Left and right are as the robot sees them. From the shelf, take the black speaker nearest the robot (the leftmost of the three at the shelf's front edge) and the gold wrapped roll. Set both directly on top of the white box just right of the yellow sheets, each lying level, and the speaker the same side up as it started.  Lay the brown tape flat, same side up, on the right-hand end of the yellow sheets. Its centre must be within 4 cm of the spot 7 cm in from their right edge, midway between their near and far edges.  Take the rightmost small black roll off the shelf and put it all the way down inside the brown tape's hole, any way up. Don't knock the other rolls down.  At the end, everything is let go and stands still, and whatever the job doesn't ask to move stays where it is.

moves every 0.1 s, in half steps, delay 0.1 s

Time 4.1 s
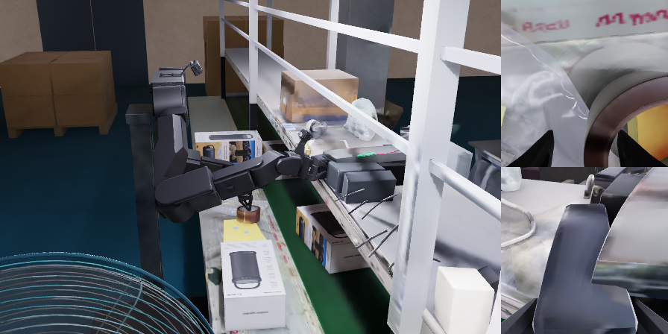C520 R558633608583525550552500414067e445641570 L500747776526596502506500400048e411681774

R500508500500500500460 L499504493499500502460
R499506502500500500460 L498502499499500502460
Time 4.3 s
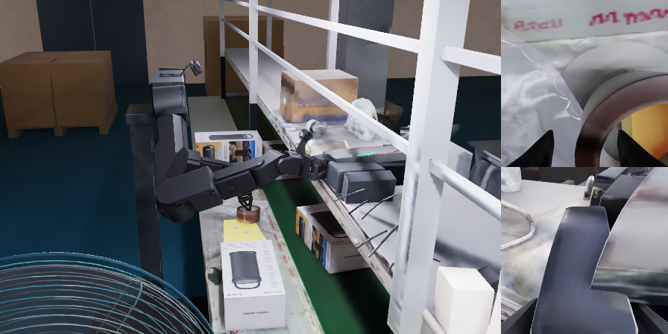C520 R558633608583525550551500414053e445641570 L499748775526597501506500400034e411681774

R499508502499500502460 L501500498500500500466
R499506502499500502460 L500500500500500500482
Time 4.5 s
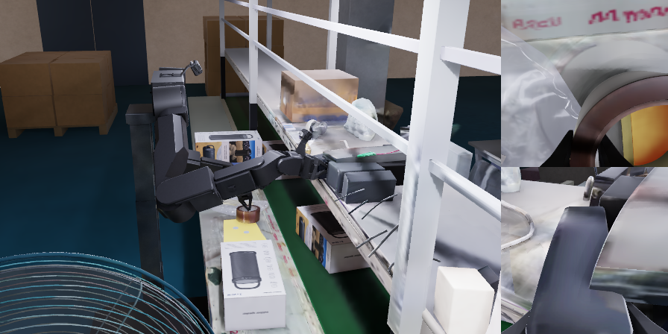C520 R558633608583525550552500414053e445641570 L499748775526597501506500400018e411681774

R499506502499500502460 L501500498500500500482
R499506502 L501500498500500500482
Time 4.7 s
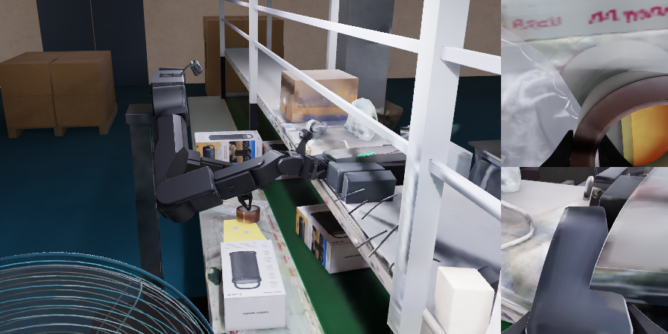C520 R558633608583525550552500414053e445641570 L499748775526597501506500400019e411681774

R499506502
R499506502
R499506502
R499506502
R499504502
R499506502
R499506502
R499504502
R476506490 L501472498
R453504479 L501444498
R434508467 L503438460500504496490
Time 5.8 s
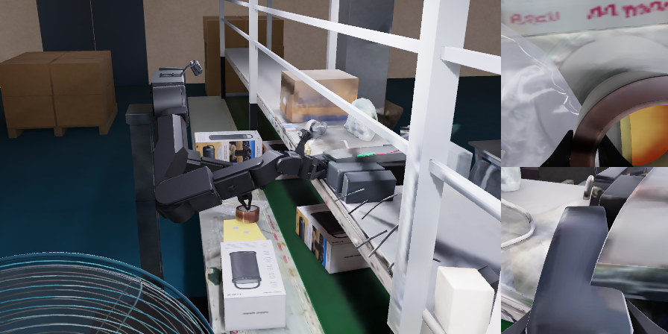C520 R554633606583525550551499414053e441641570 L499745774523597501506500400019e411681774

R432506466 L500450425500508494490
R421506461 L490478381499512497490
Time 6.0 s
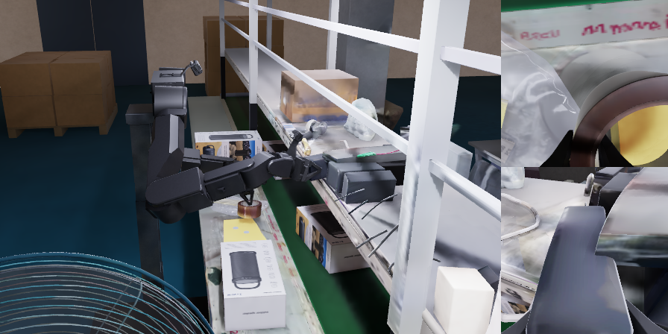C520 R548633603583525550551499414053e434641569 L502738769526597503504502400019e412682771

R411506458 L478498364496514500490
R400502449 L468510366495512502490
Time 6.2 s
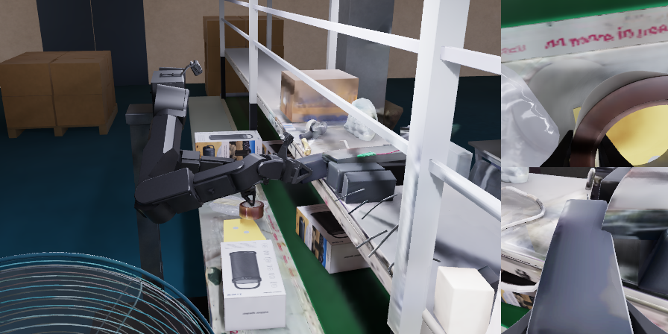C520 R539635599582527550552500414052e426641570 L504737755527596500499501400019e412684765

R393494444 L467510374498512504490
R393500446502506496490 L469508373498512504490
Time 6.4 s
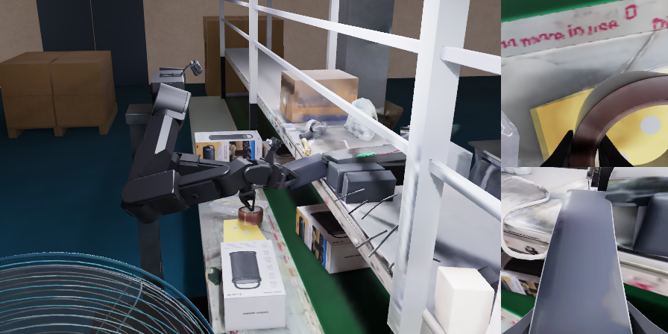C520 R528638593582530549551501414051e415641572 L503737744527596500495502400019e413685758

R395500451501508492490 L471508370497512503490
R417544471501514492490 L468534398496510505490
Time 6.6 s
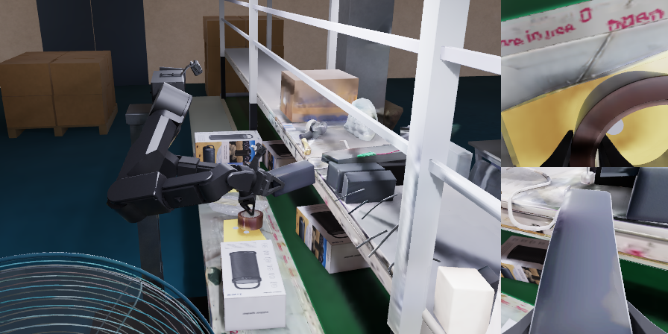C520 R517641588583529547549502413051e405643576 L504736731529596499491502400019e414685752

R441584487500522494490 L465562432495506507490e501500487
R454608503505524493490 L459574479500502511490e498500514
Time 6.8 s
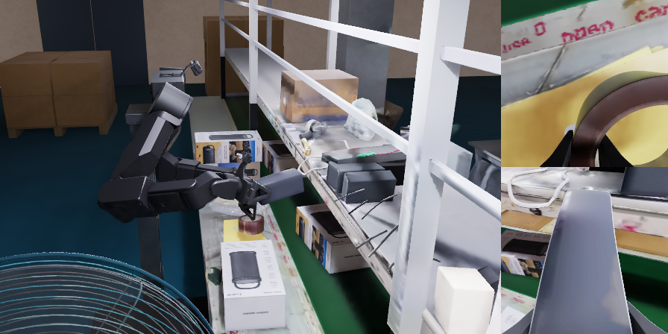C520 R510652586586531540542501409051e398650585 L504739722530595496490499401019e415686748

R464604509505524489490 L466560499503504510490
R471602503505526489490 L478536523504500506490
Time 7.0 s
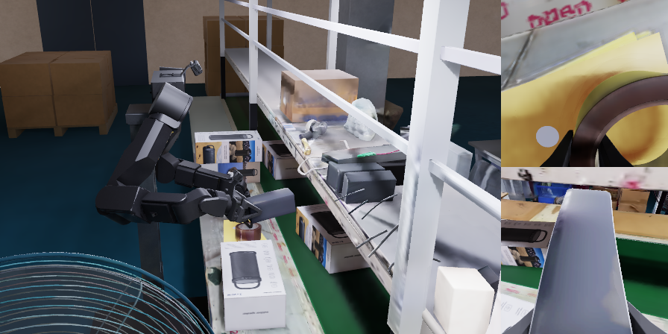C520 R505667588589531533535500406051e393659598 L501745718526596495487498401019e415686748

R472602495505528489490 L486518524
R471606492504528491490 L491508522504498502527
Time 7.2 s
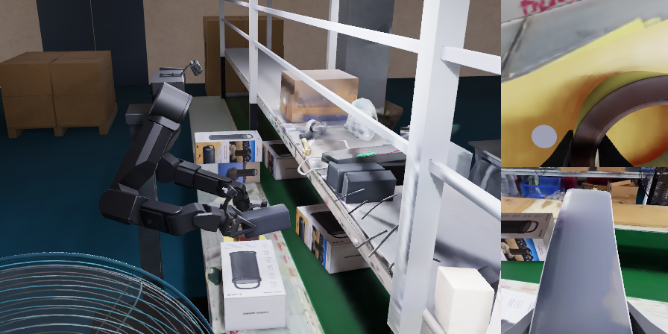C520 R501680589592531525527500404051e392666610 L500746719526597495487499401019e415686748

R471608491504528491490 L491506522502498501527e502498533
R471606491504528491490 L492478520502498501524e498498536
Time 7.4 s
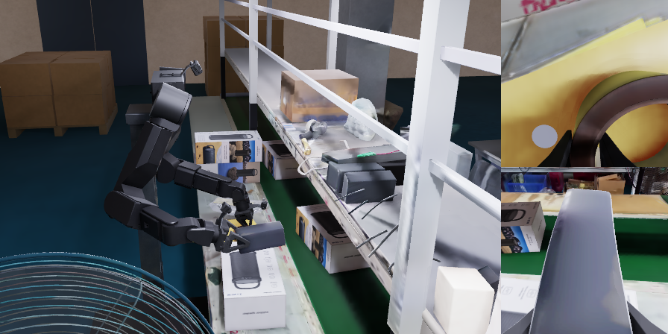C520 R498694589594530517518499402051e391671622 L499747719525597494489497401039e415686750

R471606491506526491490 L497450523506502500506
R487586488503518493490 L508414512500498494500
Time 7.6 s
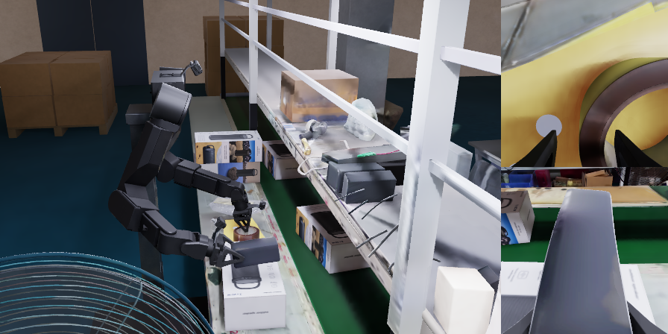C520 R493707590595529509509500400051e391673629 L498744722523597497488500401044e415685752

R500570489502508494490 L504400506497500492500
R516534492501500492490 L481414546497500490500
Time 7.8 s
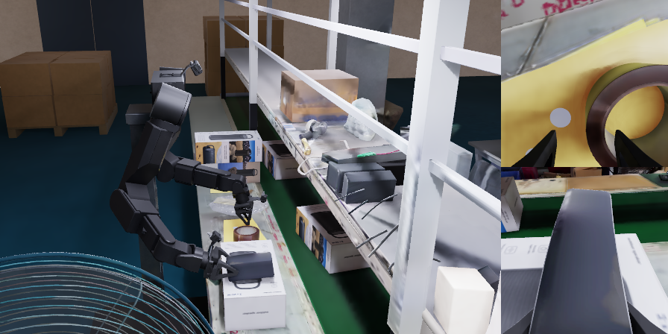C520 R491716590596529505505501400051e392674631 L500734722525597496488499401044e415685754

R517520490 L463432586498498488500
R513510488 L433460617499496491500
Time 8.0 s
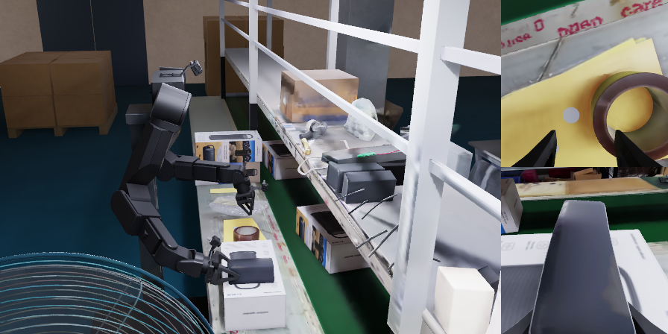C520 R493717590596526507507501400051e393674629 L500725728531595495486500401044e411684759

R509506489 L424476629499496493500
R508504490500502500528 L427476626499496493500e407452602
